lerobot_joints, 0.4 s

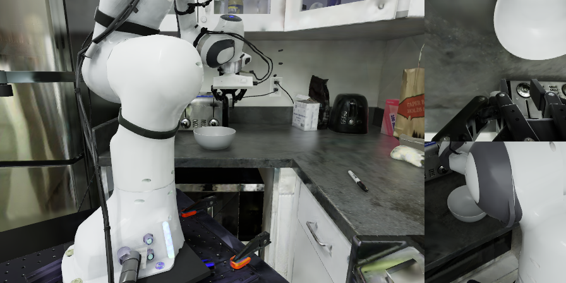R joints 15 6 25 -134 31 170 -47, 491 389 166, 31 42 -85, -82 58 -1, 35. Camera -149 -447 298, 54 80 -26, 83 -56 0
{"j1.pos": 14.9, "j2.pos": 6.1, "j3.pos": 25.0, "j4.pos": -134.5, "j5.pos": 31.5, "j6.pos": 170.0, "j7.pos": -46.9, "grip.pos": 39}

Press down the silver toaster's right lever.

{"j1.pos": 29.3, "j2.pos": 17.8, "j3.pos": 20.1, "j4.pos": -122.7, "j5.pos": 21.4, "j6.pos": 179.6, "j7.pos": -31.6, "grip.pos": 38}
